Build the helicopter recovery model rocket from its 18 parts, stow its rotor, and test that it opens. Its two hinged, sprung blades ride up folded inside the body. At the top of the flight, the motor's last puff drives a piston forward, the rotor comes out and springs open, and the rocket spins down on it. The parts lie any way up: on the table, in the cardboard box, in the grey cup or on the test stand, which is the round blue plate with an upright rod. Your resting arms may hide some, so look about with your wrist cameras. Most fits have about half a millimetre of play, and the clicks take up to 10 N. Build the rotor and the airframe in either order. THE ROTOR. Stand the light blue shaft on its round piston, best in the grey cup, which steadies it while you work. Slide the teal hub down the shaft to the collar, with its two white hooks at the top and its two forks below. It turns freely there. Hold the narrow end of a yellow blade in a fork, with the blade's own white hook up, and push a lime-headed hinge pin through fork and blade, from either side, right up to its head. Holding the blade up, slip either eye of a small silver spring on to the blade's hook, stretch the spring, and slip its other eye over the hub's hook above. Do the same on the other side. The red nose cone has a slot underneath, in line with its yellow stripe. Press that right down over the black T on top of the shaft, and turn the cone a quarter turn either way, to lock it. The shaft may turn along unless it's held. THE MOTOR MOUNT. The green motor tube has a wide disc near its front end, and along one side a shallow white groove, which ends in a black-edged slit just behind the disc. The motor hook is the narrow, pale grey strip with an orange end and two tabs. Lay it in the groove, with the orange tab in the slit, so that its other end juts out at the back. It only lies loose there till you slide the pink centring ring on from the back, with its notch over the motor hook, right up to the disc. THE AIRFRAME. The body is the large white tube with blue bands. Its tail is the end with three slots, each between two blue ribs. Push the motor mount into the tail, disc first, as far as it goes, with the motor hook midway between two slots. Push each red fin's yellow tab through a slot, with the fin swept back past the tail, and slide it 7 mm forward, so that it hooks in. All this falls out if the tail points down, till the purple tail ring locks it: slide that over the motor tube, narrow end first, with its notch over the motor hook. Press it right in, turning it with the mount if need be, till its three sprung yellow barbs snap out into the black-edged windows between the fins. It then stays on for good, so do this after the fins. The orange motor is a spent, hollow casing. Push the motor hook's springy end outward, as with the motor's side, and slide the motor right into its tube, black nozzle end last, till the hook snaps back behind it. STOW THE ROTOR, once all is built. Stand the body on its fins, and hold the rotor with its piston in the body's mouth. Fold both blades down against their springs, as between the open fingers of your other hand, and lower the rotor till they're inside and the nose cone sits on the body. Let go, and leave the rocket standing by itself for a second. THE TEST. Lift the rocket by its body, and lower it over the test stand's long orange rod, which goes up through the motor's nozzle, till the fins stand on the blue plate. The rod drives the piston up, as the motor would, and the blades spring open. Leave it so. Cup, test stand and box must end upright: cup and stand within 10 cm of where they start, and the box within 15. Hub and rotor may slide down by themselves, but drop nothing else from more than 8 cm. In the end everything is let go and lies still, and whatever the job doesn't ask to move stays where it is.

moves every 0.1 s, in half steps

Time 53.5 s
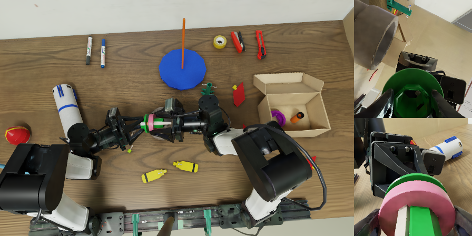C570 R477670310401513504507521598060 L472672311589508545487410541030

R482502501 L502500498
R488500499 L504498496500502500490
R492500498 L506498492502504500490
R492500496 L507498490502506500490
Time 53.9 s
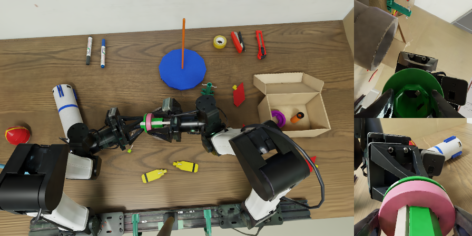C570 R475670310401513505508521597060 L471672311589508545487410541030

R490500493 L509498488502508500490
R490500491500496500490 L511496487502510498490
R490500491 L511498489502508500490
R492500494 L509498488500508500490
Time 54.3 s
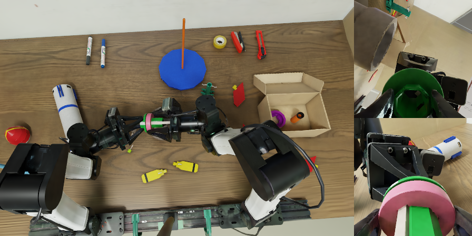C570 R475670310401513506508521597060 L471672311589508546487410541030

R494500496500498500490 L506500492500506500490
R496500496 L504500494500504500490
R498500498 L500498498500502500490
R498500500502500500490 L498500500500500500490
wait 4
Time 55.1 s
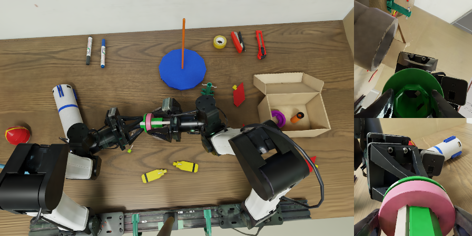C570 R475670310401513506508521597060 L471672311589508546487410541030

R498500498500500500514
R498500498500500500509
R498500498500500500507
hold
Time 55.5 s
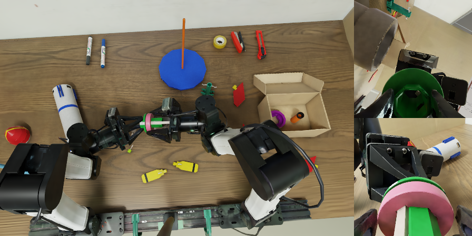C570 R475670310401513506509521597069 L471672311589508546487410541030

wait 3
R516496491500498500500
R533494486
R543492486504496498500
R549490485508496494500
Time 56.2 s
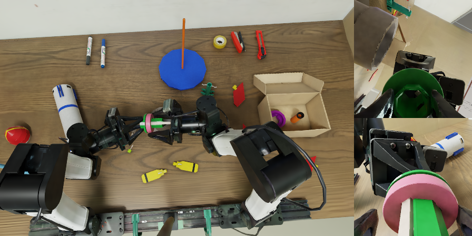C570 R477671309401515504508523597069 L471672311589508545487410541030

R538476502524500491500
R523466513541500486500
R513466511551498483500
R507462514559496479500
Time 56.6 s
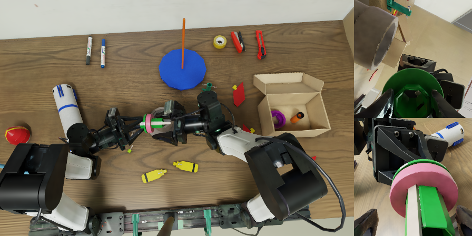C570 R480671308403526503508516598069 L471672311589508545487410541030

R511464515563496477500
R513466515565496475500
R515468517565494473500
R517470517564496471500
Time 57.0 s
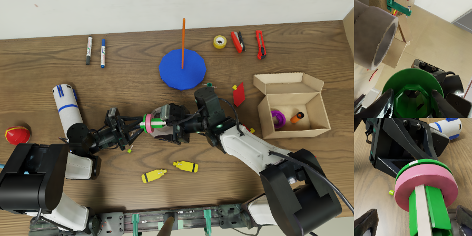C570 R481670307409540507505494600069 L471672311589508545487410541030

R517470519564496471500
R517472517560496471500
R517474519556496471500
R517476519554498471500
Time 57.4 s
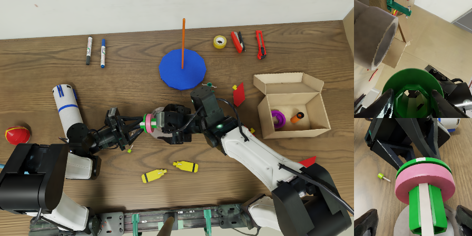C570 R482670307416552514498471596069 L471672311589508545487410541030

R511484519539500480500
R507490518525500489500
R505496518512502495500
R501498514506502498500
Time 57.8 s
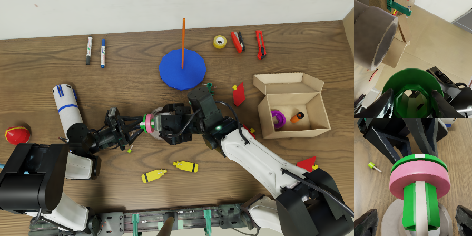C570 R483670308419556520496461592069 L471672311589508545487410541030

R499504512
R499504510
R502502508
R502498506
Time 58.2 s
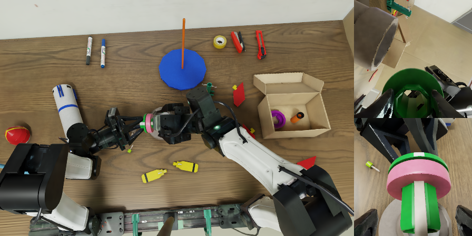C570 R482671309420556520496461592069 L471672311589508545487410541030

R504496506
R504496504
R504496506
R504496506
R504496504
R504496504
R502496504
R502496504
R500496502
hold
R500498500498500500460
R500498500498500500460
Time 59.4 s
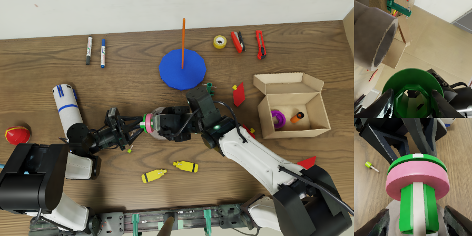C570 R482670309419556521496460591039 L471672311589508546487410541030

R500500500498500500460
R502502498498500500470
R500502498498500500471
R502502498498500500471
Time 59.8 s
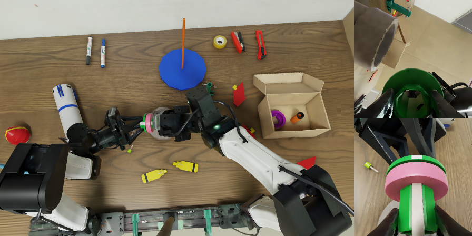C570 R482670309419556521496460591030 L471672311589508546487410541030

R502502498498500500471
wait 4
L500500500500500500515
L500500500500500500515
L500500500500500500513
hold
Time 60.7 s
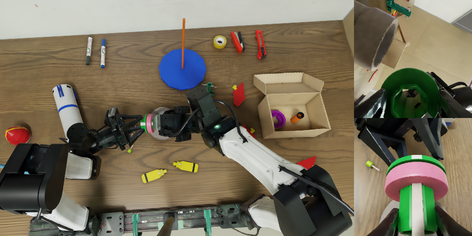C570 R482671309420556520495461592030 L471672311589508546487410541043

hold
hold
hold
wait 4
L488494495504500502500
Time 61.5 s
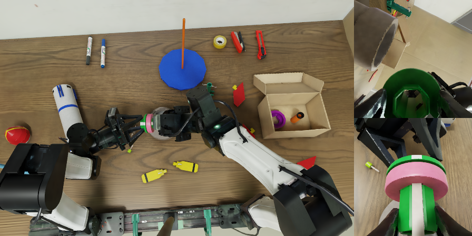C570 R482670309419556520496460592030 L471673311589508545487410541043

L478486491508500502500
L469484482510500503500
L467488476508502502500
L471496472
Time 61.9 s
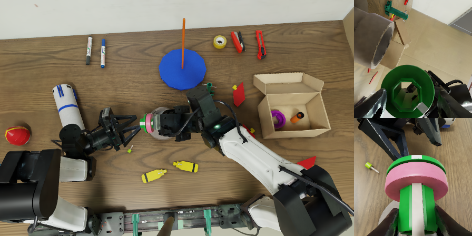C570 R482670309419555520496460592030 L466671310588508548487409538043

L477496475
L483498475502506500500
L491498480
L493502480498504498500
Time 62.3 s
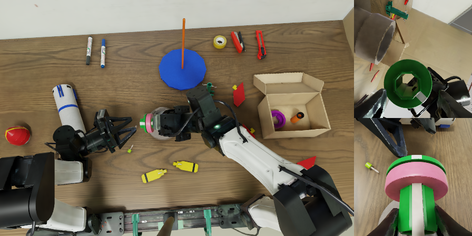C570 R482670309419555520496460592030 L463671309588508547488408538043

L491504480
L487506481494504498500
L487506483494504498500
L493502486
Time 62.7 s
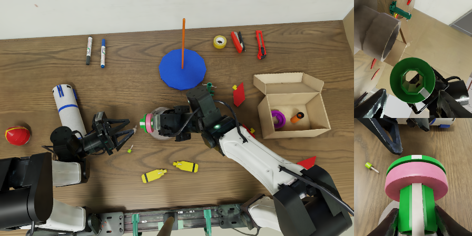C570 R482670309419555520496460592030 L461672308588508547487410541043

L499498488
L501498488
L501498490
L499498490
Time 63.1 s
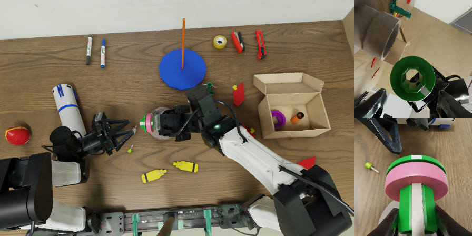C570 R482670309419555520496460592030 L461672307588508546487409540043

L499498490
L501498490
L500500494
hold
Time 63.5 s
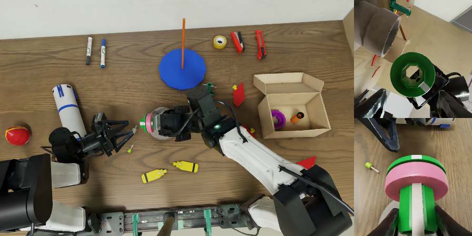C570 R482670309419555520496460592030 L461671306589508545487409540043

hold
hold
hold
L489506523502494504523
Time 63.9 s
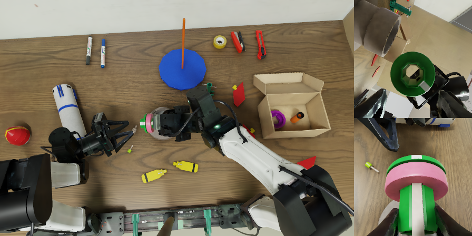C570 R482670309419556520496460592030 L461672306589508545487410541049

L477510549504488508523
L462510572507482514520
L449510591513480521511
L447514587515480525505
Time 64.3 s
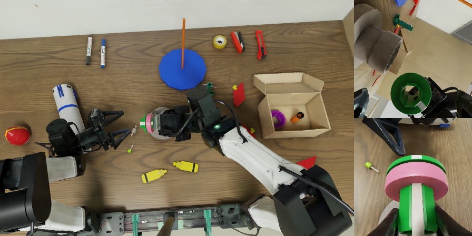C570 R482670309419556520496460592030 L456674314585514551489410543075

L442514585519482529500
L438518583516482533500
L442514577516484531500
L436514575518488535500
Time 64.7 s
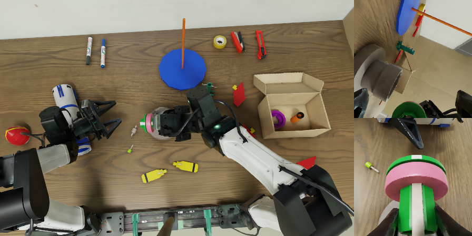C570 R482670309419556520496460592030 L447677323579523557496409541075

L430518572514488537500
L439514563514490533500
L433510559514494539500
L425514556508496540500
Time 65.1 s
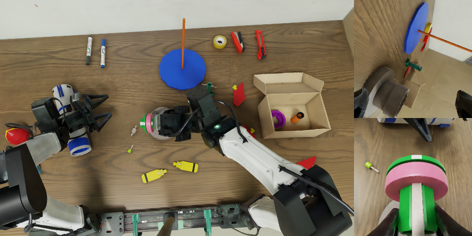C570 R482670309419556520496460592030 L438679329573534560507410543075

L413510556512498547500
L409508551513502551500
L412506537509508551500
L414504530507512550500
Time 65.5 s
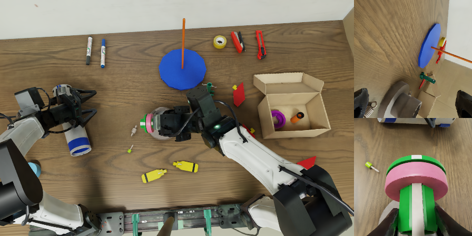C570 R482670309419556520496460592030 L426680333566549558523414546075

L417498518507518548500
L419494510507522548500
L422490498506526546500
L424486490506530544500
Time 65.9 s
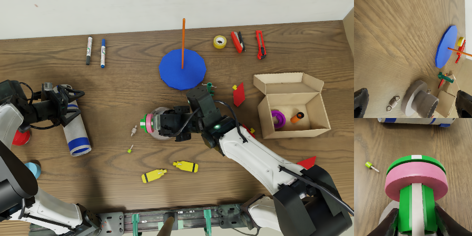C570 R482670309419556520496460592030 L415676330561562549541422547075

L429482480504534538500
L433482475502536536500
L434490467500542530500
L432498460497548528500
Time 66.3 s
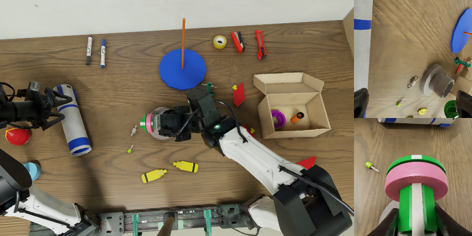C570 R482670309419556520496460592030 L407671322562570535556429543075

L433536473495544520500
L439564487497538516500
L450576493495530512500
L460564496494524508500
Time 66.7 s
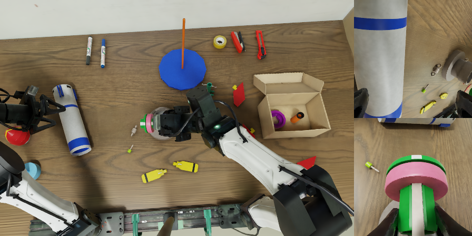C570 R482670309419556520496460592030 L400678318564574521565433536075

L468550498496518506500
L474542501498514504500
L480540501496510502500
L482536503496508500500
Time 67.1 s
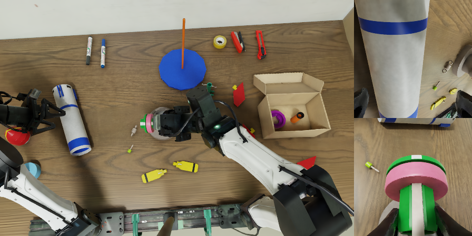C570 R482670309419556520496460592030 L397683317565574516567434533075

L484532503496506500500
L484530503496506500500
L486530503496506502500
L486528505
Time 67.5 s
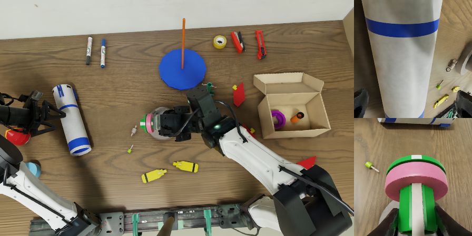C570 R482670309419556520496460592030 L397686316566574514567433533075

L488520503
L490514503500504500500
L490512503
L490512505
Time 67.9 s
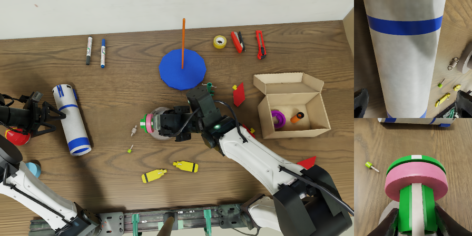C570 R482670309419556520496460592030 L396686316567573513567433532075

L490512507
L492514508
L494512506
L496508502
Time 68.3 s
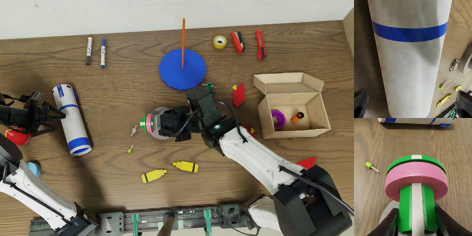C570 R482670309419556520496460592030 L395687317567573513567433531075

L498504502
hold
hold
L510488505497502510507
L524476509497504518506
